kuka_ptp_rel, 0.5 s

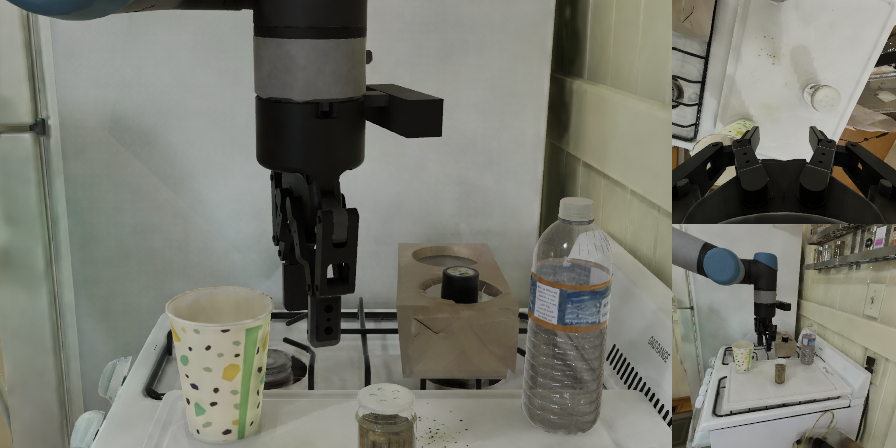R joints -198 -94 113 -109 -90 -23, 458 -11 205, -1 0 -100, 8 -100 -1, 60. Camera 347 -569 429, 22 94 -27, 97 -23 0

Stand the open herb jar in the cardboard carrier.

PTP_REL {A1 -1.33, A2 2.03, A3 -1.21, A4 -1.17, A5 -0.05, A6 1.86}
GRIP(60.3)
